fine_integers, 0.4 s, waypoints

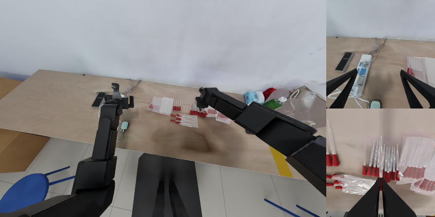R 559 -238 67, 1 -2 -100, 3 -100 2, 5. L 552 274 197, 84 9 -54, 3 -99 -13, 99. Base. Camera 219 25 643, 50 1 -87, 1 -100 -1
55863,-23780,6704,31226,394,194,464,55223,27415,19725,-26480,543,-14384,9891,0,0,0

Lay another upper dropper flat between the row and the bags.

57436,-15059,4804,31344,-1858,770,168,55230,27411,19725,-26476,515,-14397,9892,0,0,2
